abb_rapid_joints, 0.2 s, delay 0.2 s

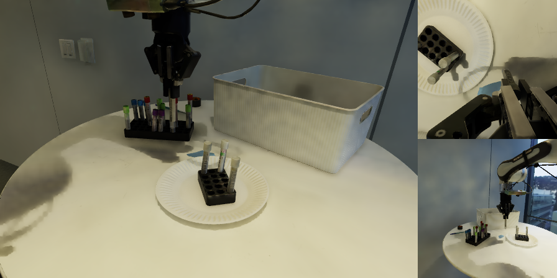R joints 0 -17 -6 -124 -4 104 9, 444 -64 176, -8 -1 -100, 24 97 -3, 16. Camera -57 -355 346, 83 34 -44, 39 -92 3
MoveAbsJ [-0.1,-17.0,-6.2,-124.3,-3.9,104.1,8.6], vmax, fine, tool0;
g_MoveTo 16.0;

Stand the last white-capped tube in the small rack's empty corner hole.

MoveAbsJ [-2.6,-23.2,-11.1,-130.4,-3.4,104.9,1.1], vmax, fine, tool0;
g_MoveTo 0.1;
